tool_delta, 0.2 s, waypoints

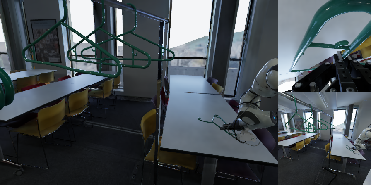R 593 567 1038, -35 60 72, -94 -24 -25, 8. Camera 710, 0 28 96, 100 -1 0

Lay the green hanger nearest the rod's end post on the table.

R527481527514504494492
